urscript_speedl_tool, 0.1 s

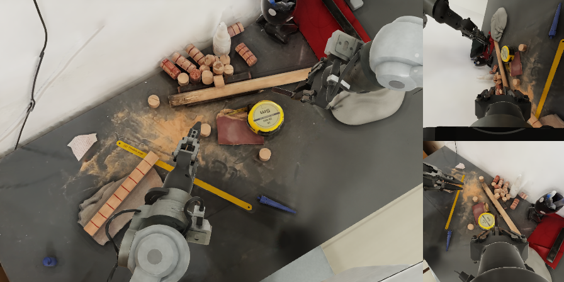R 163 996 339, -38 92 10, 31 3 95, 12. L -26 990 265, 23 50 84, -9 87 -49, 29. Camera 1098, 0 97 24, 100 0 0

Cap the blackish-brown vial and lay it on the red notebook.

speedl(in_tool([-0.021, 0.145, -0.020, -0.35, 0.01, 0.47]), a=5) # right
rq_move(255) # right
speedl(in_tool([-0.115, 0.049, -0.076, 0.05, -0.66, 0.45]), a=5) # left
rq_move(170) # left
